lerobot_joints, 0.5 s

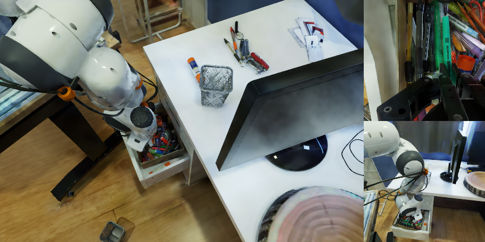R joints 9 86 9 -110 -8 185 48, 305 174 -291, -21 12 -97, 49 87 0, 10. Camera 692 -46 666, -30 35 -89, 75 66 0
{"j1.pos": 8.7, "j2.pos": 85.7, "j3.pos": 8.6, "j4.pos": -109.9, "j5.pos": -7.8, "j6.pos": 185.0, "j7.pos": 48.1, "grip.pos": 11}

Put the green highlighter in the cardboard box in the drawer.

{"j1.pos": 8.5, "j2.pos": 88.6, "j3.pos": 9.2, "j4.pos": -105.7, "j5.pos": -8.4, "j6.pos": 182.5, "j7.pos": 47.2, "grip.pos": 0}
